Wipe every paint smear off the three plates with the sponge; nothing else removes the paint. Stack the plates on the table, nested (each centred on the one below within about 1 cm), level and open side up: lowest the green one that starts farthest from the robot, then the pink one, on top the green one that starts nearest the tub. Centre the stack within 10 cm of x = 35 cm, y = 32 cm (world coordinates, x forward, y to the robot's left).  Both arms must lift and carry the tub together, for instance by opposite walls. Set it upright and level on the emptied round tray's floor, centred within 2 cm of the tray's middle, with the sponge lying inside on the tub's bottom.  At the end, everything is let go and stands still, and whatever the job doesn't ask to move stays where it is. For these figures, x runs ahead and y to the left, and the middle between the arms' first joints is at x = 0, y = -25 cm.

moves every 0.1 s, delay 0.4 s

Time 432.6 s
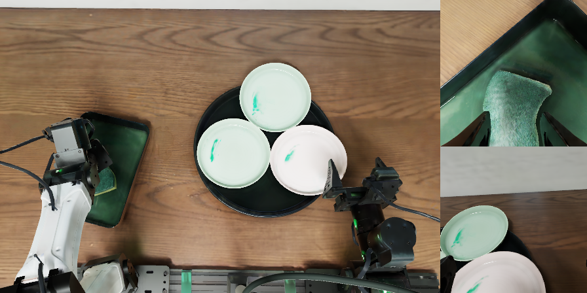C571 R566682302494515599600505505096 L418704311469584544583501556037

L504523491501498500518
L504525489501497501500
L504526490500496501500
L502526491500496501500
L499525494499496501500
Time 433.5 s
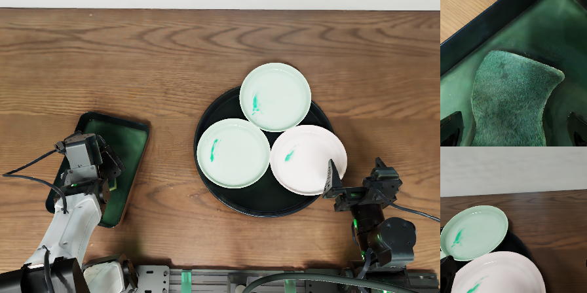C571 R566682302494515599600505505096 L420716308469583547582499557075

L497500499
L497500500
L498500500
L498499500
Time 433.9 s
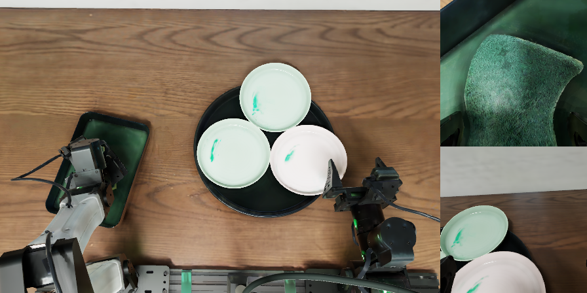C571 R566682302494515599600505505096 L420721308469583546582499558075

L498498501
L499498501
hold
hold
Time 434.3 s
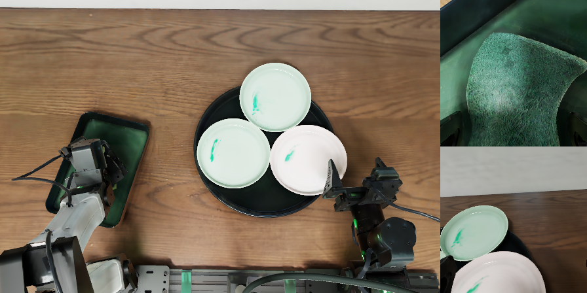C571 R566682302494515599600505505096 L419721307468583545581500559075

hold
hold
L500499502
L500498502
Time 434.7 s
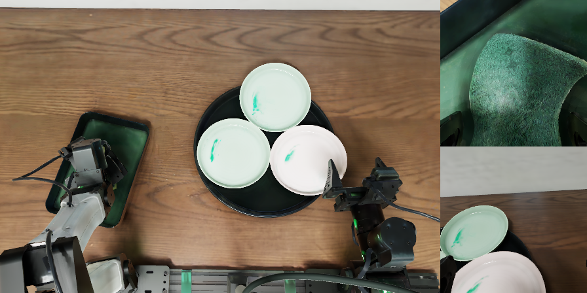C571 R566682302494515599600505505096 L419721307467583544580500560075

L500498502
L500498502501501500461
L500498502501501500461
L500499502501501500480
L500498502501501500483
L500498502501500500483
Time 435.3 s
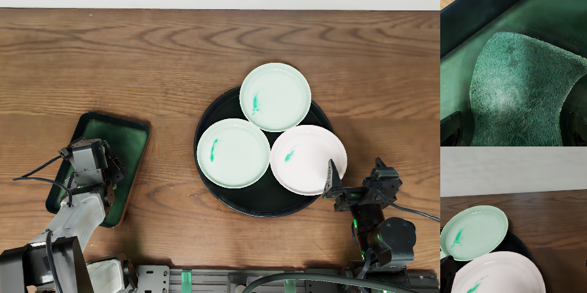C571 R566682302494515599600505505096 L419721307467583544580501560066

L500498502501500500483
L498491507
L496485512
L496477512
L497474508
L499466504
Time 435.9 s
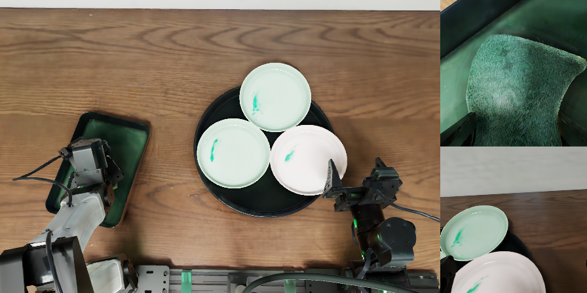C571 R566682302494515599600505505096 L419721307467583544580501560054

L499459504
L499459505503501500490
L499464505503501500490
L499479503
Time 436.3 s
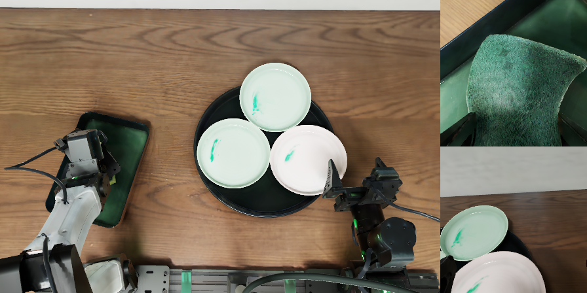C571 R566682302494515599600505505096 L419714309467584543580502560054

L499490502
L499497500
L499498499
L499498499
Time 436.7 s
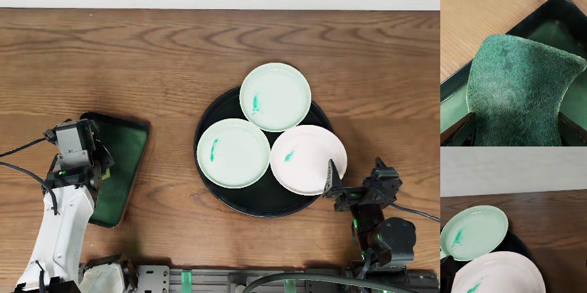C571 R566682302494515599600505505096 L419702310467583544581501559054

L499498499
L499498500
L499498500
hold
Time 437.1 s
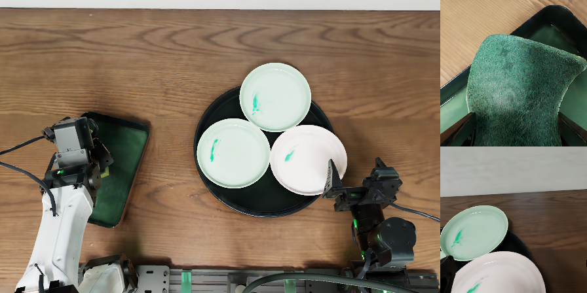C571 R566682302494515599600505505096 L419701311467583545581501559054

hold
hold
hold
hold
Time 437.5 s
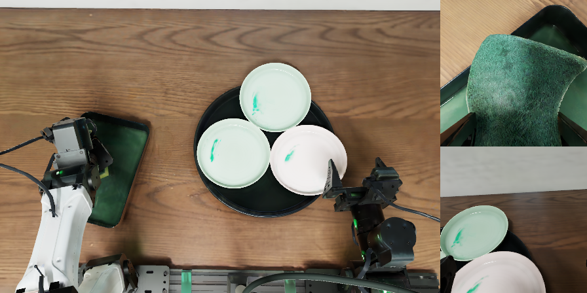C571 R566682302494515599600505505096 L418701311467583545581500559054

L507500501500505500490
L513499502501509500490
L525500503500518500490
L534502503499524500490
L544506503498531500490
L548510501497535500490
L551513498496537500490
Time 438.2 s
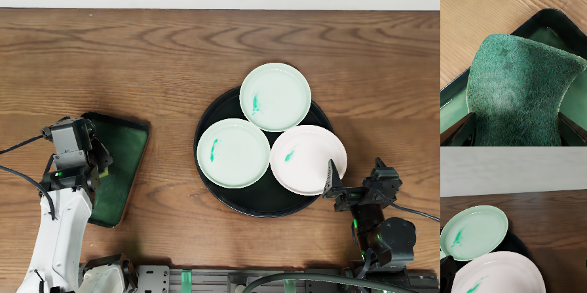C571 R566682302494515599600505505096 L419699311469582548583500556054

L552514497495538500490
L552514498496539500490
L552513498496539500490
L553513498496539500490
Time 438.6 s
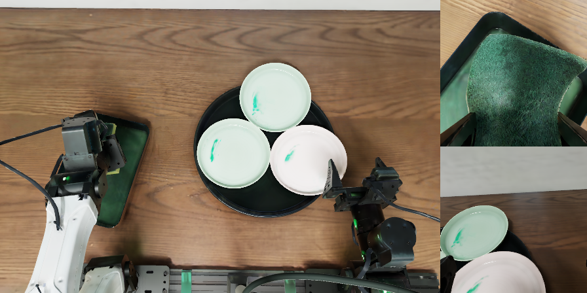C571 R566682302494515599600505505096 L431697314483581557596500529054

L554513499497540500490
L553510501498540499490
L553505504500540499490
L554503506501540498490
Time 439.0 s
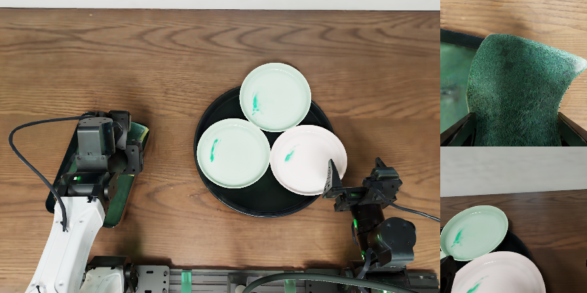C571 R566682302494515599600505505096 L446697315504582558600501492054

L554503505501540498490
L554505503501540498490
L554506502501540498490
L554507500500540498490
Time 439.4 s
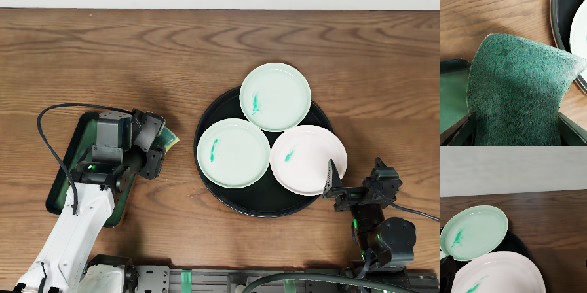C571 R566682302494515599600505505096 L460700316525584549589500454054

L553508499500540498490
L553508497499540497490
L552509497499540497490
L550508496500538497490
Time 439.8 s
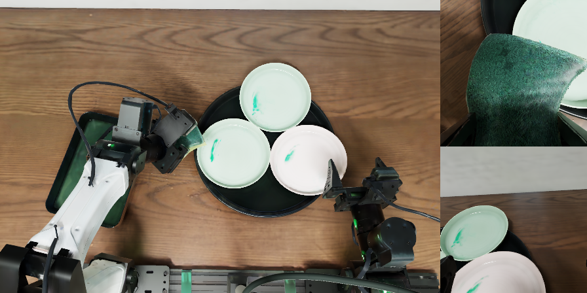C571 R566682302494515599600505505096 L476700318542583536565500424054

L547508496500536496490
L539508495500530496490
L532508495500525496490
L522507492499517497490
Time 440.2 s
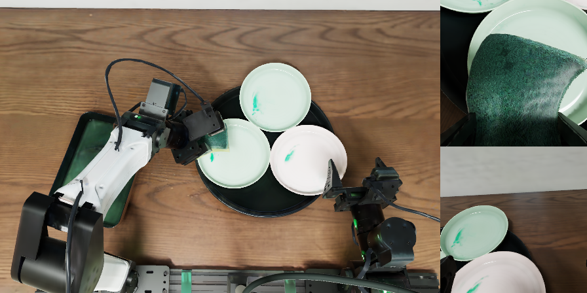C571 R566682302494515599600505505096 L490702320552584517532499405054

L515506492498511497490
L510507492497506498490
L508508492496504498490
L507509491496503498490
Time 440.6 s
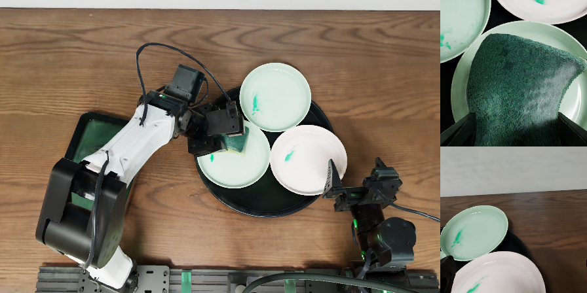C571 R566682302494515599600505505096 L501702321556583503505500400054

L507508491496503498490
L506507492496502499490
L504506494497502499490
L501504497
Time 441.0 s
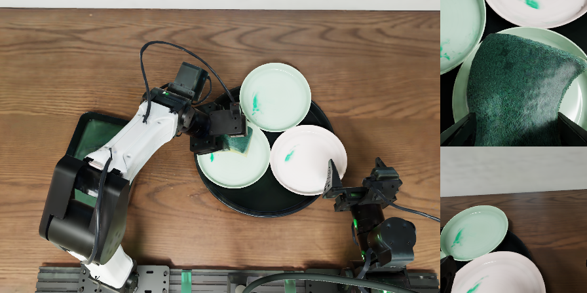C571 R566682302494515599600505505096 L502702321557582501500502400054

L500502498
hold
hold
hold
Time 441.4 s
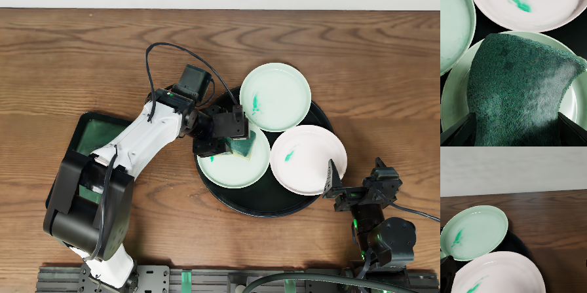C571 R566682302494515599600505505096 L504704319558582497497499400054

R509499499498504500500 L501512502500504501490
R518498499497508500500 L504524505500508501490
R528488497499513500500 L507536509500513501490
R532476495502515500500 L510539514502516500490
R534469495503516499500 L509530513504513498490
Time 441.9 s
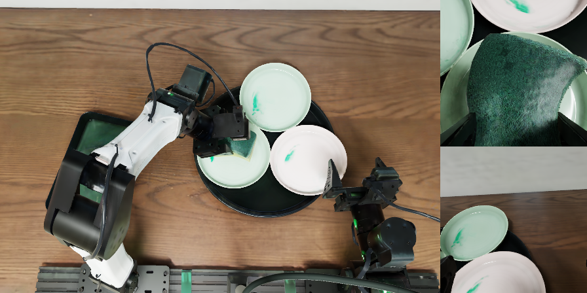C571 R567682302495516599600505505096 L504704319558581496496498400054

R535469495503516499500 L507521509505509498490
R535475495501516500500 L505508507505505498490
R534479496499516500500 L503505505504502499490
R530479497500514500500 L499504500502497500490
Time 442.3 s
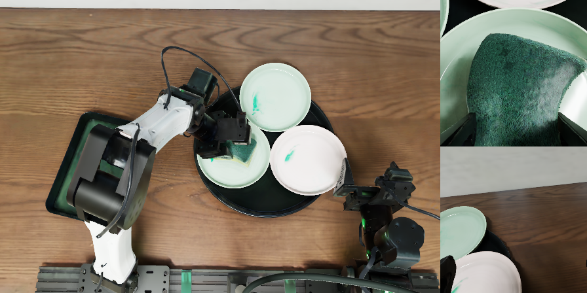C571 R575680301509517598599505490096 L505718320555582486485493401054

R529479497500513500500 L495504495501492500490
R520484498500509500500 L492505484500483501490
R510489500500504500500 L489504476498476502490
R504491501 L491506472494475504490
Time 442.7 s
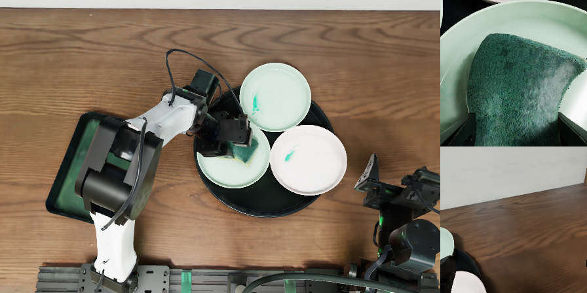C571 R587674299527516595596505472096 L506720322557581487480498402054

R503491501 L493507475492477505490
R503491502 L496508488493487505490
R502491502 L497507498495497505490
R501494501 L499506510498509505490
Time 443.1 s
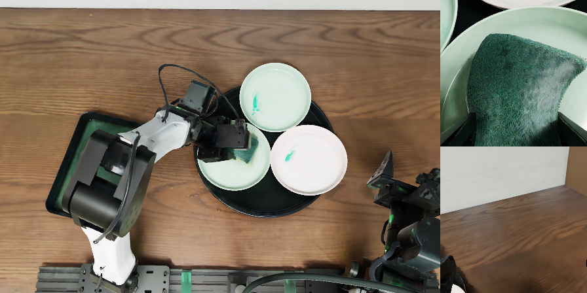C571 R592672298535516592593505464096 L506719320561579499493505400054

R500497501 L502505520500518504490
R500498501 L501504523503520501490
L498504521505519499490
L492504511505508499490
